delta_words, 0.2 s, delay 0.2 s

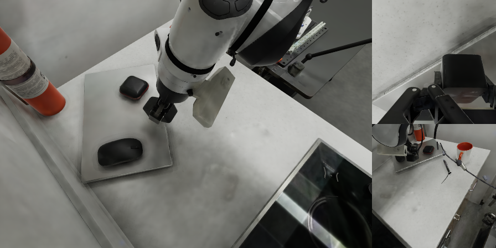R -61 449 281, -31 94 13, -44 -2 -90, 48. Camera 530, 0 88 47, 100 0 0

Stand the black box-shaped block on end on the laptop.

R right 60 up 10 away 45 tipnear 15 tipright 32 close 23
